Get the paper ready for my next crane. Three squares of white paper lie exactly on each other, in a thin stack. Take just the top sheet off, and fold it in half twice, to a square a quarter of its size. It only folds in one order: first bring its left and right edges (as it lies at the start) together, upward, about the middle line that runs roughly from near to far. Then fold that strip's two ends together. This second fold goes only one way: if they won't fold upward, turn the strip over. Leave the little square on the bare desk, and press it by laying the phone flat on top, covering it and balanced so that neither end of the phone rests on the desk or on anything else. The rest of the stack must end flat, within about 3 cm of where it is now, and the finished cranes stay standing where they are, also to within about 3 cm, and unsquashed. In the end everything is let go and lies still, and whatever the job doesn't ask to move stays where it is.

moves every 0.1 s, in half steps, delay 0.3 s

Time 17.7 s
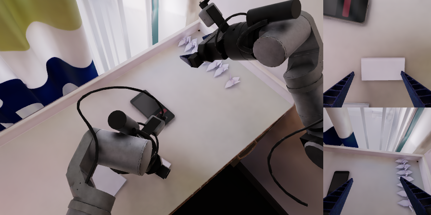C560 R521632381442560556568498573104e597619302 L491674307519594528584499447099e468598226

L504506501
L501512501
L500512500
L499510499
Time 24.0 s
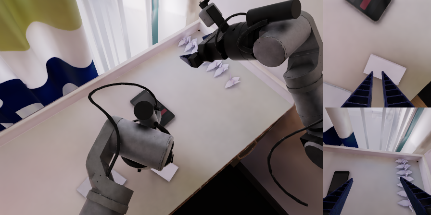C560 R521632381442560556568498573104e597619302 L494670307509596525599494488021e472600230

L500504506490464499511
L500504506491464497508
L499504504491462497511
L499506504491462497508
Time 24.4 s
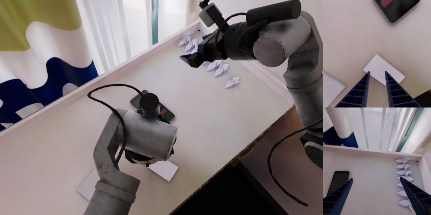C560 R521632381442560556568498573104e597619302 L494671308503598520599493516035e475601234

L500506503491464497511
L499506501489464497508
L500504503489464497511
L502504504491462497508
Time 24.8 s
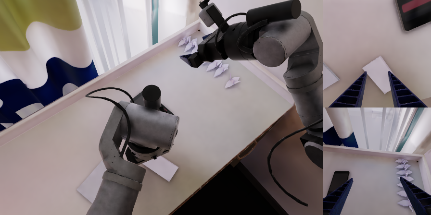C560 R521632381442560556568498573104e597619302 L493672308501599515591493540046e478602237

L501506501491462497511
L500506500491464497508e503484523
L501502501490464499511e501480523
L497502500489464500508
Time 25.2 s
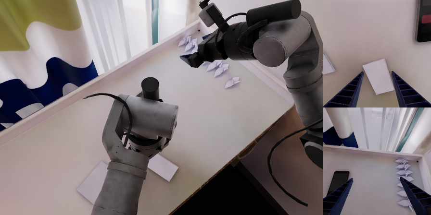C560 R521632381442560556568498573104e597619302 L493673309499600507575496566062e482601242

L503502500494480497500
hold
hold
hold
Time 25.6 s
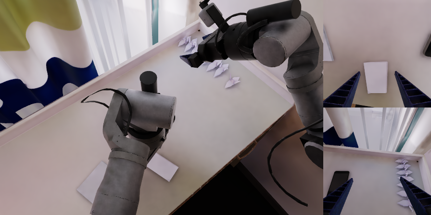C560 R521632381442560556568498573104e597619302 L493674309499600501556500583074e484599246

hold
L500506497500500500494
L496510496500498500494
L493512496
L493510496
L496508496e487488502
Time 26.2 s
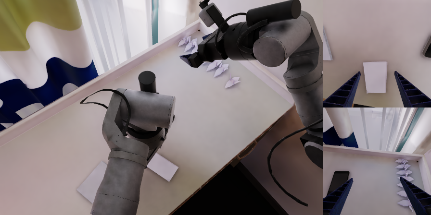C560 R521632381442560556568498573104e597619302 L493674309500600501555499584071e484599246

L497508497e486484503
L494504500
L497504500
L499504501
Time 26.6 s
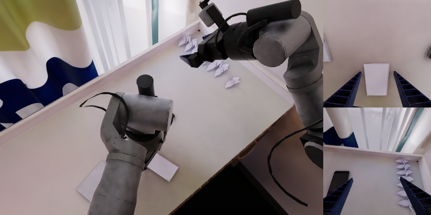C560 R521632381442560556568498573104e597619302 L492676308501600501554499584069e483598246

L500506500
L501506501
L503506500
L500500500
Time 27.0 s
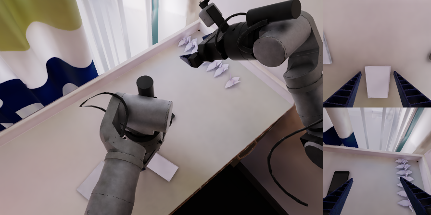C560 R521632381442560556568498573104e597619302 L492677308500600501554500584069e482598246

hold
L500498500
L501496499
hold
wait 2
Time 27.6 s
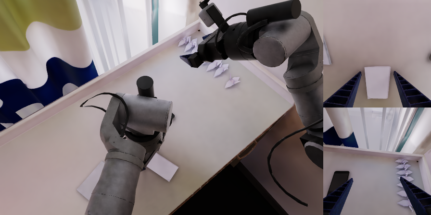C560 R521632381442560556568498573104e597619302 L492677308500600501554499584069e482598246

hold
L500502500500500500488
L500504500500500500488
L500502500500500500486
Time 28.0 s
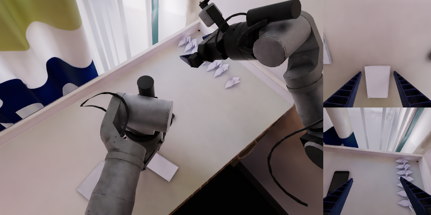C560 R521632381442560556568498573104e597619302 L492677308500600501554500584069e482598246

L500502500499500499491
L500502500499500499495
hold
hold
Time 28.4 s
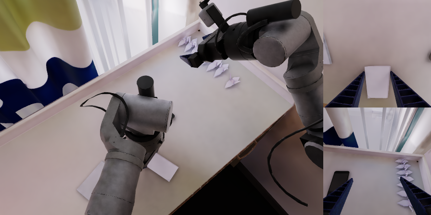C560 R521632381442560556568498573104e597619302 L492677308500600501554500584053e482598246

hold
L501500501500500500494
L500500500500500500494
L500500500500500500494
L500500500500500500504
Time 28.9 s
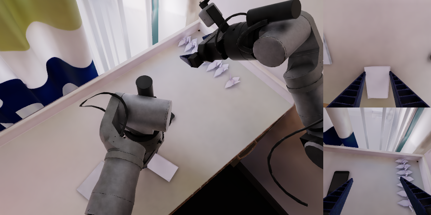C560 R521632381442560556568498573104e597619302 L492677308500600500554500584051e482597246

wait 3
L500496500
L500492500
L497480503507502513500
L492468509516506524500
L500480503510508515500e480494486
L503494497e489490497
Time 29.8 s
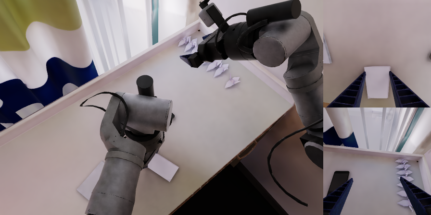C560 R521632381442560556568498573104e597619302 L491676308498600501554500584050e482597246

L496498499
hold
hold
hold
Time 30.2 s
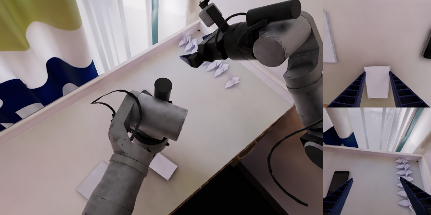C560 R521632381442560556568498573104e597619302 L491673309490599507556500583050e479597244

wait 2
L493488510509502514490
L485476519519506526490
L489472520522512529504
L489476514521510531500
L490480513521510531500
L492480512522510529490
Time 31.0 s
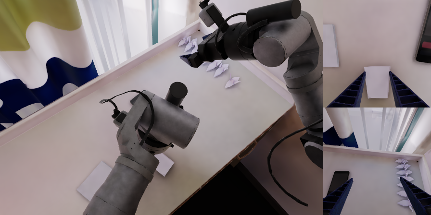C560 R521632381442560556568498573104e597619302 L489670312478596517558499581050e478597243

L490482510521508528490
L493484510522510526504
L493484507523510528500
L496486504523508528500
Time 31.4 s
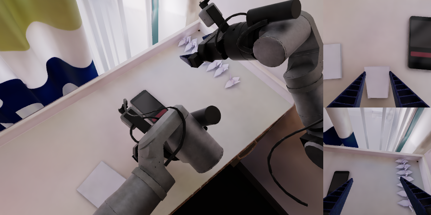C560 R521632381442560556568498573104e597619302 L486664316459585534563500578050e477598241

L499488504523508528490
L499492504522510526490
L501494501522510526504
L501494499525508526500
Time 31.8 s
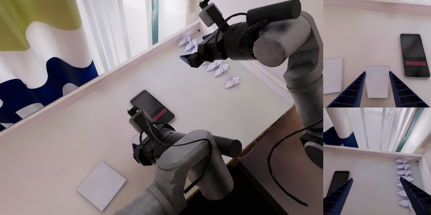C560 R521632381442560556568498573104e597619302 L483660319445566551568499574051e477600238

L503498497525508526500
L501500496525508526490
L501500493526508525490
L503502491525508523504e526536472
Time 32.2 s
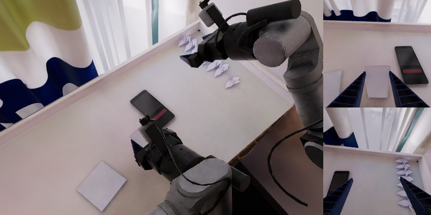C560 R521632381442560556568498573104e597619302 L483656320438543566572499569051e479603236

L504504490525506526500e533540471
L505510486525506523500
L508510483513504515490
L509510479
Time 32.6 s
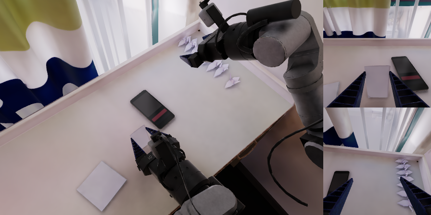C560 R521632381442560556568498573104e597619302 L483655320437517576577499564051e483608232

L518506478500500500504e513520471
L521508475e515522464
L518510473500498497490
L516506474
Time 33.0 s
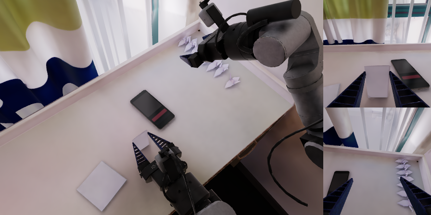C560 R521632381442560556568498573104e597619302 L485656317438504579579501562051e487613229

L519508474499500499504
L521508478e516518468
L518508481499500499490e519520466
L504508484
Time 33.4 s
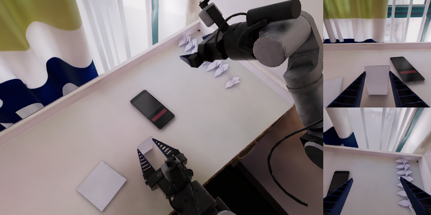C560 R521632381442560556568498573104e597619302 L489656312438504578578500562051e489616224

L504504490500498500504
L507502490
L508504488500500500490
L510504487e513512474
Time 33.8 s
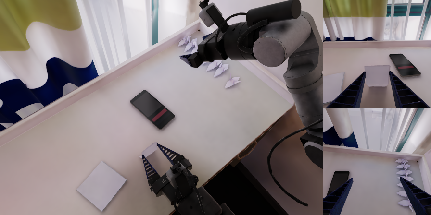C560 R521632381442560556568498573104e597619302 L492657310438505578579500562051e491618220

L510504487500498500504e518514470
L503508489
L503502497499500499490
hold
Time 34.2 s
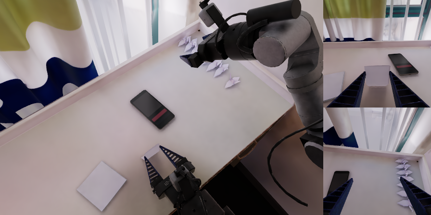C560 R521632381442560556568498573104e597619302 L493657308439504579579500561051e493619218

L499502499500500500504
hold
L499502499499498501490
hold
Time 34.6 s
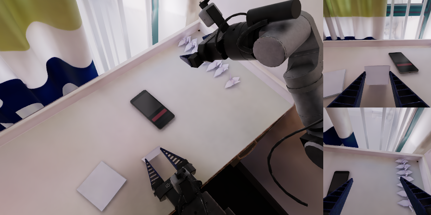C560 R521632381442560556568498573104e597619302 L494658307438505578579500562051e494620216

L500500500500500500504
hold
L499500499500500500490
hold
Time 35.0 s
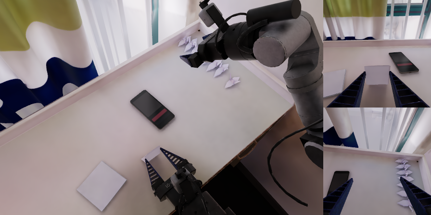C560 R521632381442560556568498573104e597619302 L494658307438505578578500562051e494620216

L500500500500500500504
hold
L500500500500500500490
L503506497487496490490
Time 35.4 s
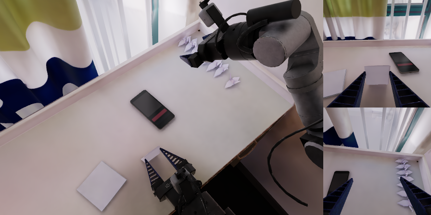C560 R521632381442560556568498573104e597619302 L494658307438505578578500562051e494620216

L505510494475492479504
L508510497474490472500
L507514498474490472490
L507514498475490474490e514508491
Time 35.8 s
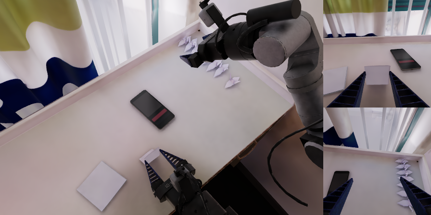C560 R521632381442560556568498573104e597619302 L493659306437510577577502563051e494620215

L507514501475490474504e522510494
L511520503475490471500
L509518505477490472490
L507514507477490472490
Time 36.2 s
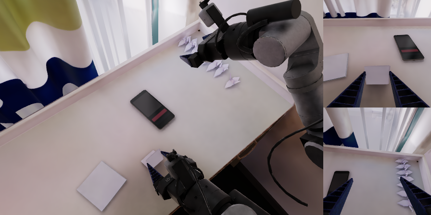C560 R521632381442560556568498573104e597619302 L495663305436537568573502568051e494620215

L503510511477488472504
L502508513478488471500
L499508513478490471500
L497508511478490471500
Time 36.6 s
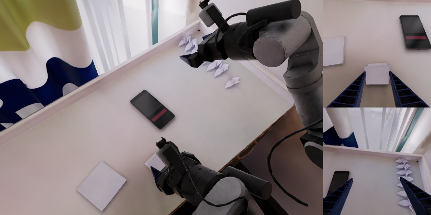C560 R521632381442560556568498573104e597619302 L497669305442562553569501573050e497621218

L499508513478490471500
L496508510478488471500
L496508507477488470500
L495508506477490470500e472464550
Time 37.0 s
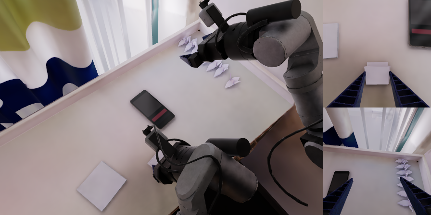C560 R521632381442560556568498573104e597619302 L498671307457583535563500578050e498619227

L495508506479490469500e462458549
L485508505479494472500
L490508505478498471500
L495506506484498476500
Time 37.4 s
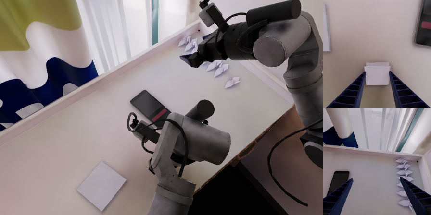C560 R521632381442560556568498573104e597619302 L499674308477596517557499582050e496614236

L497506506488498481500e477462530
L500506503491498486500e472466521
L487502502494500497500
L499502501499500499514
